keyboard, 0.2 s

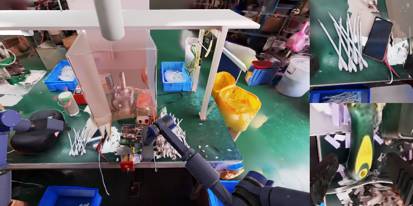R -59 732 427, -19 94 27, -5 -29 96, 45. L -468 591 450, 20 84 50, 97 -24 3, 82. Base. Camera 793, 0 67 74, 100 0 0

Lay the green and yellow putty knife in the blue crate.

R> f5 w1 e1
